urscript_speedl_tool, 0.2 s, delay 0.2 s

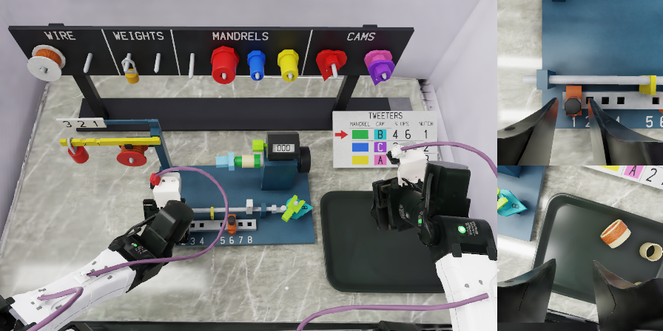R 304 761 298, -18 76 62, 96 -1 29, 47. L -155 883 309, -2 67 74, 100 0 3, 39. Camera 951, 2 89 46, 100 -3 0

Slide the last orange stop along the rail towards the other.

speedl(in_tool([0.000, 0.000, 0.000, 0.00, 0.00, 0.00]), a=5) # right
rq_move(120) # right
speedl(in_tool([0.051, 0.011, -0.037, -0.03, 0.02, -0.03]), a=5) # left
rq_move(255) # left
